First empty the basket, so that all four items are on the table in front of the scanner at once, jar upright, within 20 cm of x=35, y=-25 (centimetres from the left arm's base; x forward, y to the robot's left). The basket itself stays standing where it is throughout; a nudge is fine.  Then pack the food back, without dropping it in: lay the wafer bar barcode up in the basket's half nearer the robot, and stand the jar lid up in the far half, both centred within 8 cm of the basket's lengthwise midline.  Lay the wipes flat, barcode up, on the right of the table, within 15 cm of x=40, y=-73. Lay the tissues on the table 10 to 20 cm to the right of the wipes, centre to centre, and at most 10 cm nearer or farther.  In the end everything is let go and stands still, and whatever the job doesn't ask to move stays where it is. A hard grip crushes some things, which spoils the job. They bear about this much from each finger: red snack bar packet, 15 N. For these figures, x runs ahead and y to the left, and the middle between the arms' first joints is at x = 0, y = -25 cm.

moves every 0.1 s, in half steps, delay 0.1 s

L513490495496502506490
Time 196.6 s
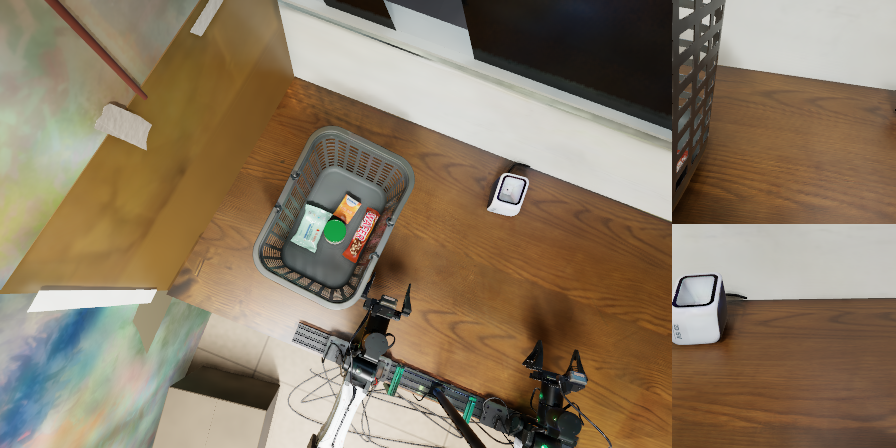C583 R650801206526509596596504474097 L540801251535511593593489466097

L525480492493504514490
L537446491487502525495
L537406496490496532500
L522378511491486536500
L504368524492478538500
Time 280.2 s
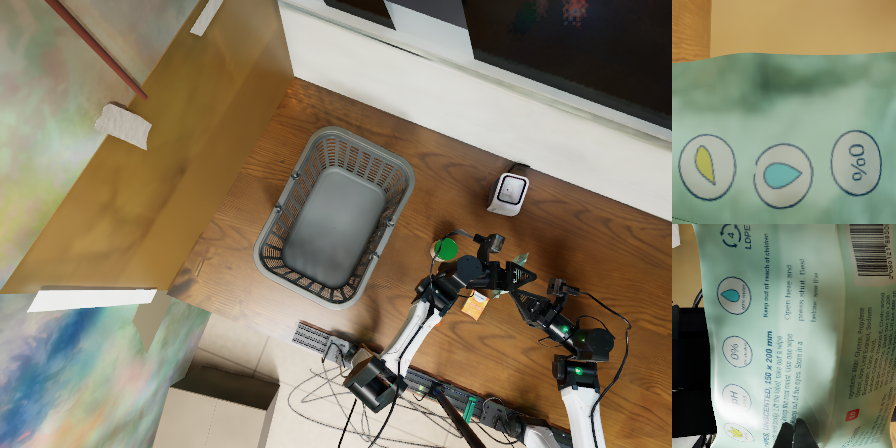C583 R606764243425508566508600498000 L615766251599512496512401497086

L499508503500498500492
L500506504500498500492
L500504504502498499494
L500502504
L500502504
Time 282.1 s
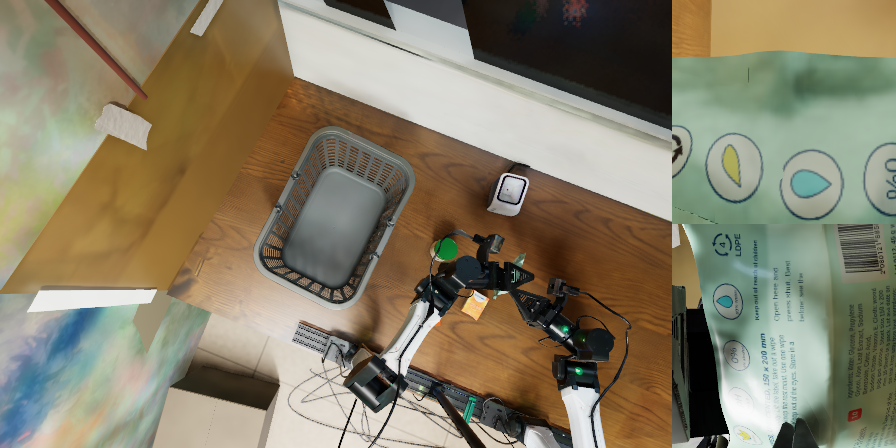C583 R608765243425507566508600498000 L615767251599512496512401497078

R557504475499500507500 L500500500500500500506
R562500466499498507540 L503514503505498507500
R559496460499496509540 L507526506507496512500
R558492457501494508540 L512546514516494524500
R555492456501492508540 L518554518527492528500
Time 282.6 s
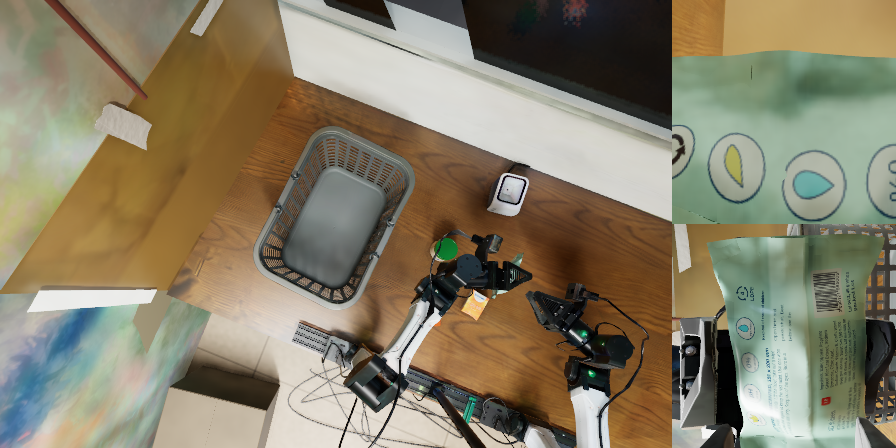C583 R622767240428504569503600497049 L615773251598520497520402499078

R549494456499492509540 L523546523536494530500
R543496458497492510528 L523536529545494531500
R522500469495492509513 L524532531547494530500
R508504482492492508500 L522536532546496533500
R498506490493494505500 L520540533543496536500
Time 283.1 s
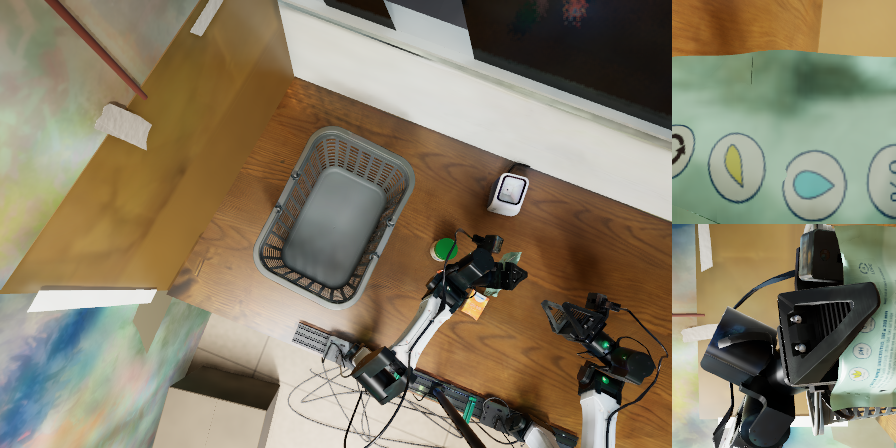C583 R631765235427500568500600500096 L618789254589545505545412487078

R500504494496496502500 L519538535543496536500
R502502495 L519536535543498536500
R502502495 L517538536542498539500
R503500497 L517540536540500540500
L515540537540500540500
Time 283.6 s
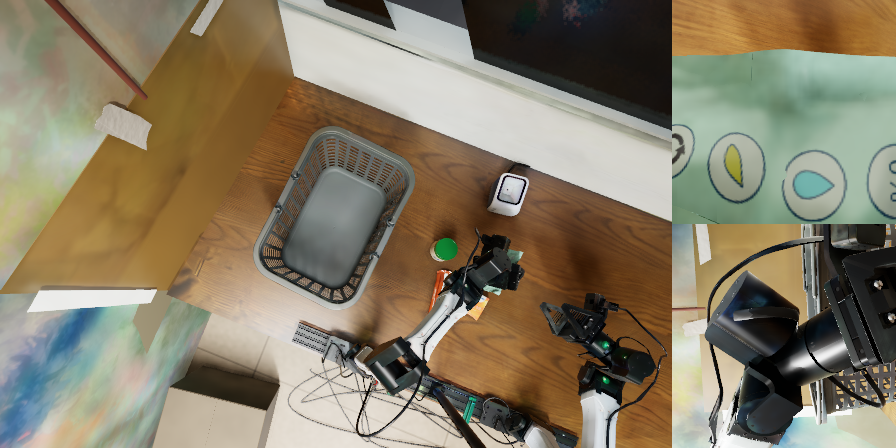C583 R631766234426501567499600498096 L620803257573566514567431473078

L515540537538500540500
L513542536538500540500
L513544536538500540500
L513546536536500541500
L511548537536500541500
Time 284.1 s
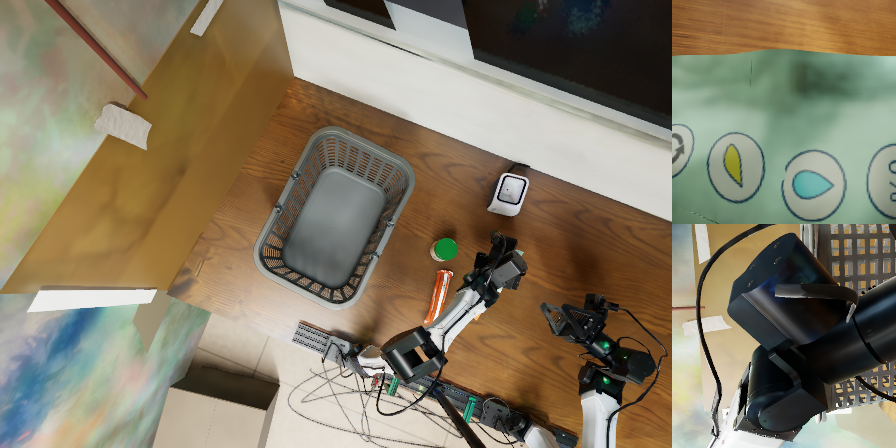C583 R631766234425501567499600498096 L623817261553581526582458462078

L511550537536500541500
L508550536536500539500
L508550536535500538500
L507550532532500535500
L505548528527500530500
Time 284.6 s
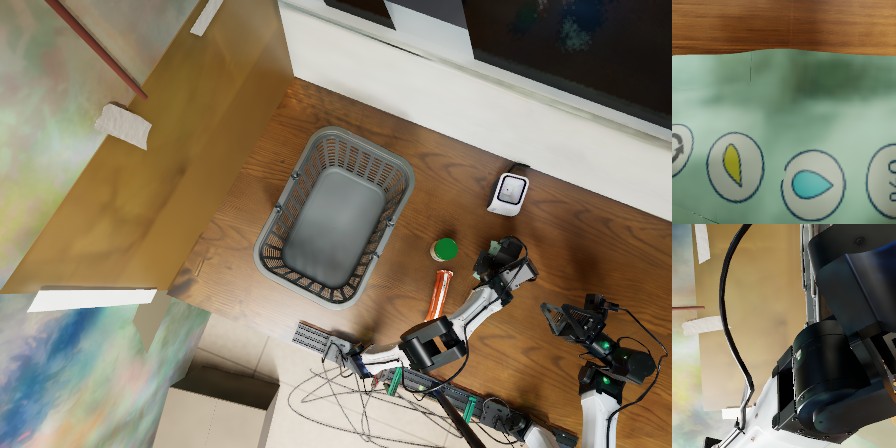C583 R631766234425501567499600498096 L624832264532587539589487456078

L504526524521500519500
L507518521517500510500
L510510520515500505500
L511516515512500504500
L506522508509500505500
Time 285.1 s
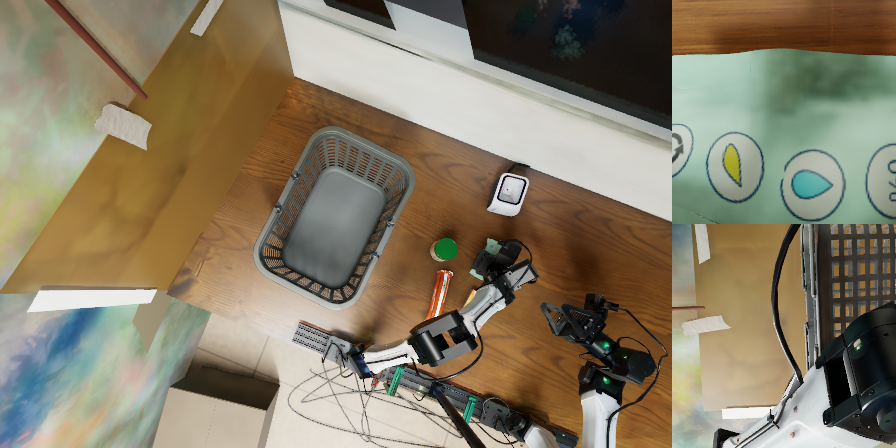C583 R631766234425501567499600498096 L624840267525586545590498456078

L502522506507500506500
L501518502507502506500
L498518501506502504500
L497522499504502505500
L495526498503502507500
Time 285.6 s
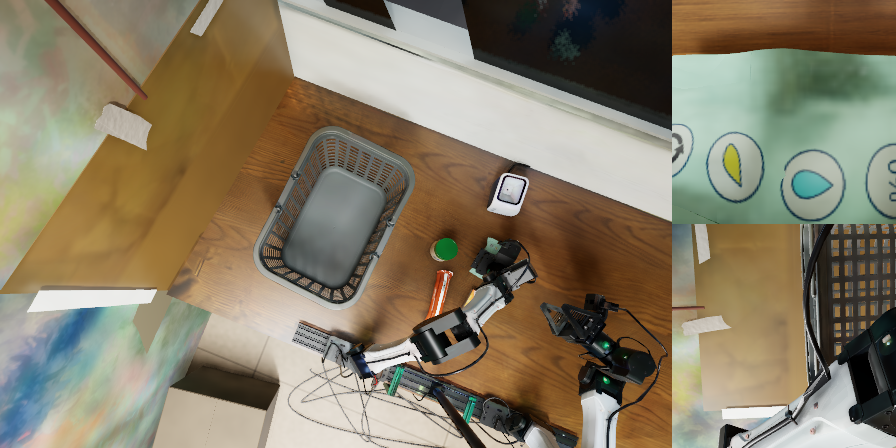C583 R631766234425501567499600498096 L625843268525585547590498456078

L495526498503500507500
L495520498503500507500
L495512498502500506500
L496508500504500505500
L496506500504500505500
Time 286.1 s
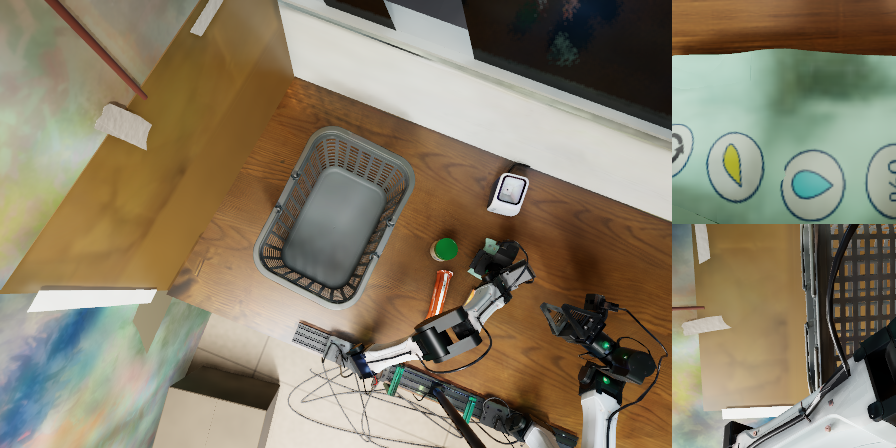C583 R631766234425501567499600498096 L625846268525585547590498456078

L495506498504500505500
L495506498502502506500
L496504500
hold
hold
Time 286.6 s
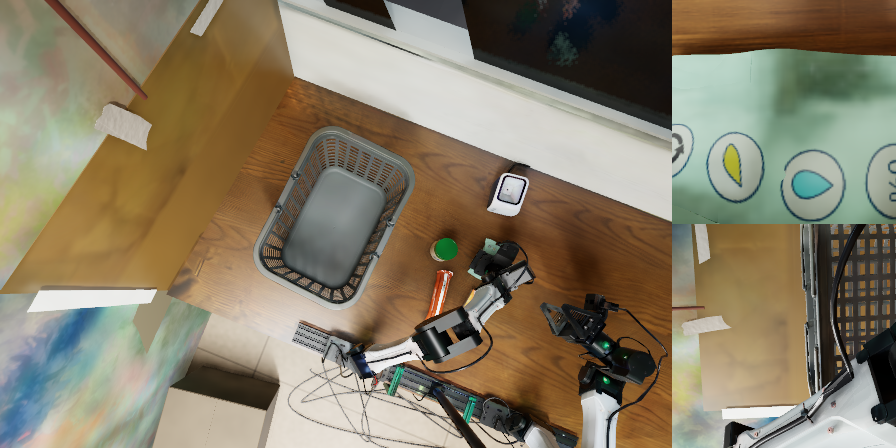C583 R631766234425501567499600498096 L625847268524585547589500455078

hold
L498502501501500502519
L498502501501500502519
L499502498498500501511
L501504497
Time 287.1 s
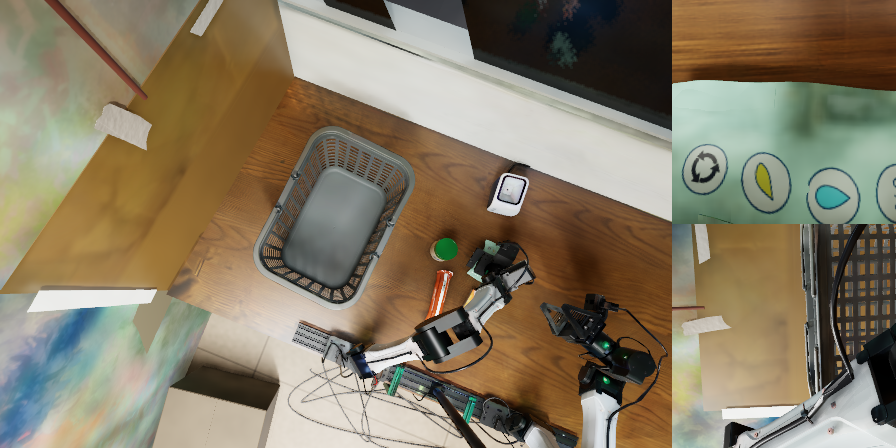C583 R631766234425501567499600498096 L624846268523584549589501455095

L501504497
L501502497
L501478497
L501452497
L508410499500502496500
L518368501504504490500
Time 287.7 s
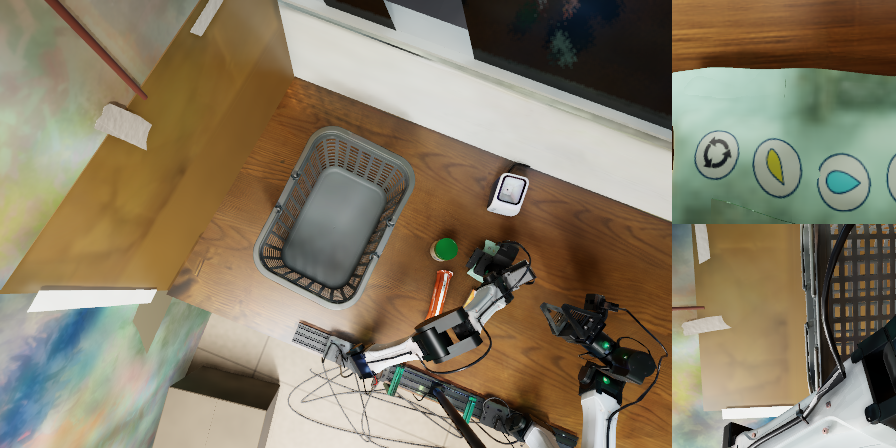C583 R631766234425501567499600498096 L622846267517587546589506455096

L528338504506508482500
L539352510509506475500
L540350507509508475500
L526390505502506484500
L521412504499508487500
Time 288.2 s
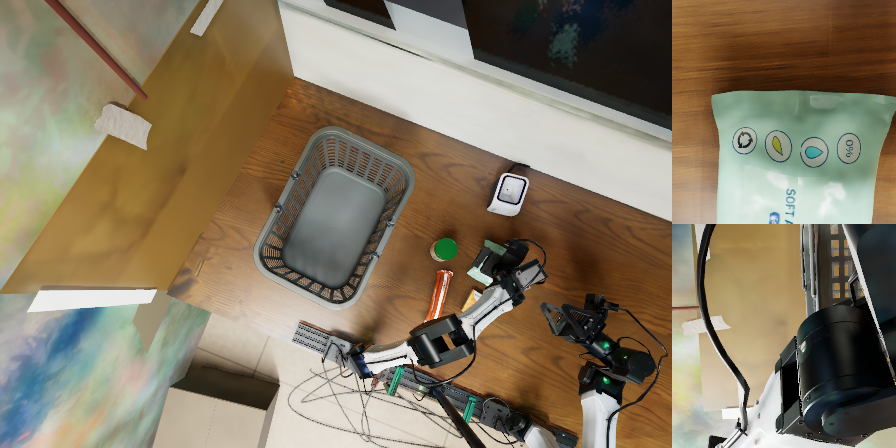C583 R631766234425501567499600498096 L623829266519588544588505452096

L521444509492506490500
L517470510487506495500
L518490512486506497500
L508504514488502498500
L504508516490500497500
